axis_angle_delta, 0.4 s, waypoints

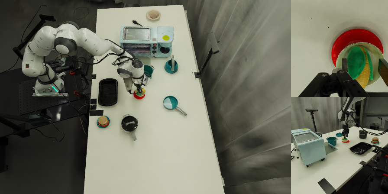R 626 -240 66, -2 -1 -100, 1 100 -1, 49. Camera 474 -960 1403, 12 43 -89, 96 -29 -1

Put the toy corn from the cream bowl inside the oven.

position: 1.3 0.0 -2.3; rotation: 0.55 -0.59 -0.59 1.9; gripper: 5.0
